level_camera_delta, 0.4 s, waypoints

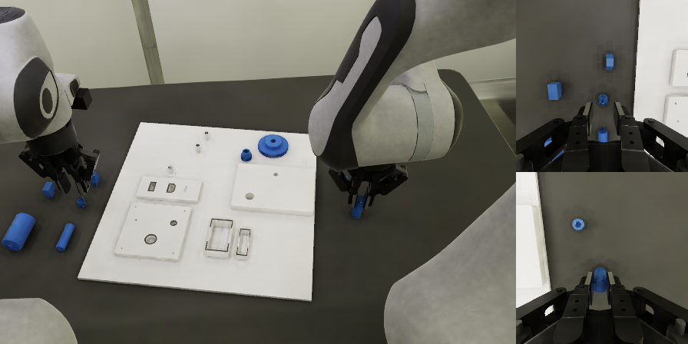R 179 651 533, 0 100 0, 99 0 -12, 15. L -330 641 557, 1 100 0, 99 -1 -11, 25. Camera 702, 0 74 67, 100 0 0

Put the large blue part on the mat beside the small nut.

R500490498500500500513 L500500500
